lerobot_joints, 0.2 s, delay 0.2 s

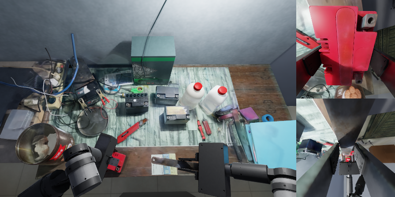R joints 144 -87 49 91 62 -84 -21, 410 -65 137, 11 71 -70, -99 16 0, 27. L joints -138 -85 143 -89 -46 110 47, 432 224 73, -2 -7 -100, -95 30 0, 70. Camera 403 74 773, 41 -1 -91, -1 -100 1
{"right_j1.pos": 143.7, "right_j2.pos": -87.4, "right_j3.pos": 48.9, "right_j4.pos": 90.5, "right_j5.pos": 61.7, "right_j6.pos": -84.3, "right_j7.pos": -20.7, "right_grip.pos": 32, "left_j1.pos": -138.1, "left_j2.pos": -85.5, "left_j3.pos": 143.4, "left_j4.pos": -88.8, "left_j5.pos": -46.0, "left_j6.pos": 109.7, "left_j7.pos": 46.7, "left_grip.pos": 82}

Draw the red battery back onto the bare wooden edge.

{"right_j1.pos": 143.7, "right_j2.pos": -87.4, "right_j3.pos": 48.9, "right_j4.pos": 90.5, "right_j5.pos": 61.7, "right_j6.pos": -84.3, "right_j7.pos": -20.7, "right_grip.pos": 0, "left_j1.pos": -138.8, "left_j2.pos": -85.6, "left_j3.pos": 143.3, "left_j4.pos": -88.9, "left_j5.pos": -46.6, "left_j6.pos": 110.3, "left_j7.pos": 46.5, "left_grip.pos": 34}
